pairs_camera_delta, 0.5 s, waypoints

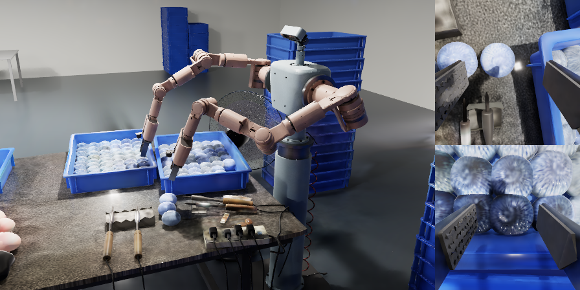R -384 37 2074, -31 92 25, -24 -33 91, 57. L -191 116 1723, -36 81 47, -2 -51 86, 73. Camera 864, 0 -94 -34

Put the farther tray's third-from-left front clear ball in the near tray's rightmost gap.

R: position x=+12 y=+27 z=+21 rotation rx=+0.0 ry=+1.8 rz=+0.7 grip=-1 | L: position x=+2 y=+3 z=+1 rotation rx=-0.2 ry=-0.1 rz=-0.2 grip=+1
